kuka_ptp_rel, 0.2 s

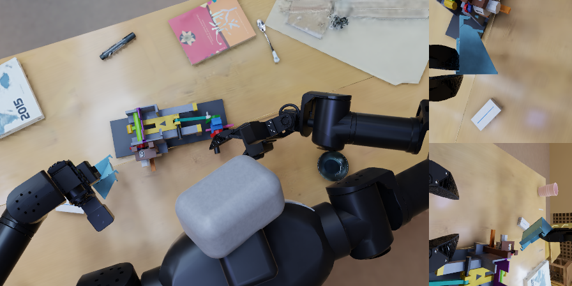R joints -17 -69 50 -137 -31 24 33, 244 -36 159, 0 80 -61, 100 0 0, 55. L joints -35 85 -51 -130 -32 -24 -72, 312 296 158, 12 2 -99, -27 96 -2, 4. Camera 96 24 1403, 15 -6 -99, -35 -94 0

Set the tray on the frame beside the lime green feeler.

L: PTP_REL {A1 -0.41, A2 0.05, A3 -0.03, A4 -0.84, A5 -0.20, A6 0.51, A7 -0.42}
L: GRIP(0.0)
